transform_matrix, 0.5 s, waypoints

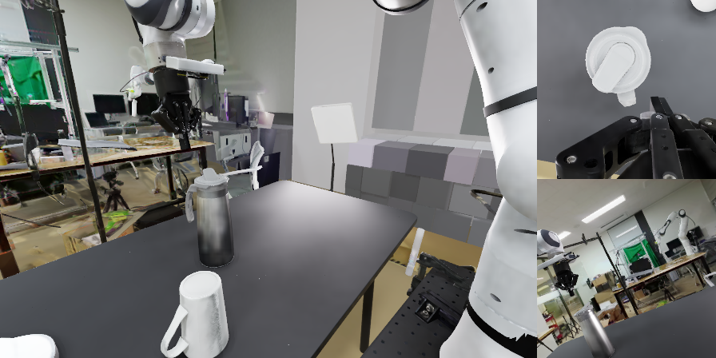R 617 166 325, -16 -5 -99, -28 96 -1, 2. Camera 20 426 430, 71 -63 -30, -66 -75 0
matrix: -0.946 -0.283 -0.160 0.617 -0.278 0.959 -0.054 0.166 0.168 -0.007 -0.986 0.325; gripper: 0.002

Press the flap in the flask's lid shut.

matrix: -0.949 -0.277 -0.148 0.628 -0.274 0.961 -0.041 0.165 0.153 0.002 -0.988 0.316; gripper: 0.001
